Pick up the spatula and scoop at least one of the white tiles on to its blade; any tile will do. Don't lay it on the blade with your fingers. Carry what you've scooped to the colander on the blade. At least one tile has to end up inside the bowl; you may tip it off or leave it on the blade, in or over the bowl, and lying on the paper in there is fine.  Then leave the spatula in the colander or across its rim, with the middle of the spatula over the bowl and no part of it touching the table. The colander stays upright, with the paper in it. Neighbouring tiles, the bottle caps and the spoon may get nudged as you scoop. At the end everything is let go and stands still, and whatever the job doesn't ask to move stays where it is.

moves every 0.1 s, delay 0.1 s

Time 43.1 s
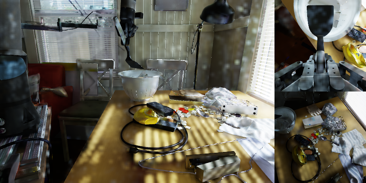C515 R484498480491599491583503444018

R500500504
R501500502
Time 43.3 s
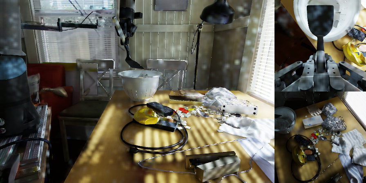C515 R483498481491599490582502443018

hold
hold
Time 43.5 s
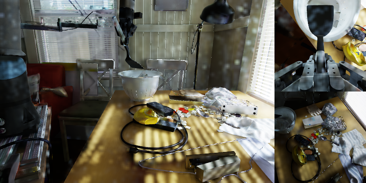C515 R483498481492599490582501443018

hold
hold
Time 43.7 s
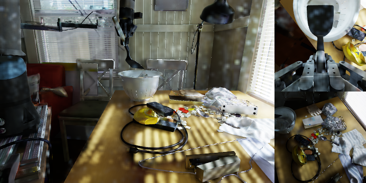C515 R483498481492599490582501443018

hold
hold
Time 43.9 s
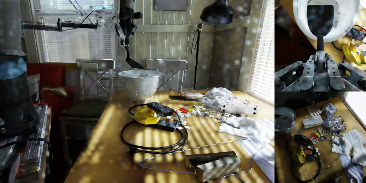C515 R484498481492599490582501443018

hold
R500503500502500499490
R501506500504500497490
R502512502508500494490
R503516503512500492490
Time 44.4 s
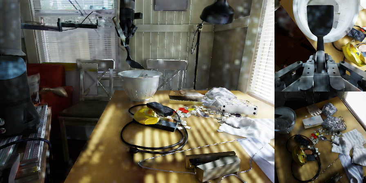C515 R484499482493599491582501443018

R504518504514500490490
R504520505515500489490
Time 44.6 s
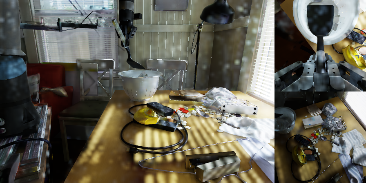C515 R484501482496600495582501443018

R504521505516500489490
R504521506516500489490
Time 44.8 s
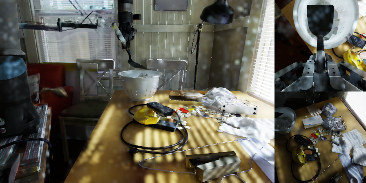C515 R485504483500600501582501443018

R504520505515500490490
R504520506514500491490
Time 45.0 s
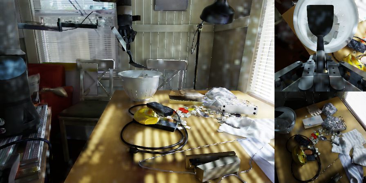C515 R485506484504600507582501443018

R505520506514500491490
R505520507513500491490
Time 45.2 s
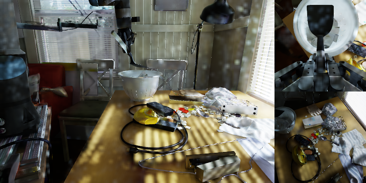C515 R486509484508599513582501443018

R505520507513500491490
R504516506511500492490
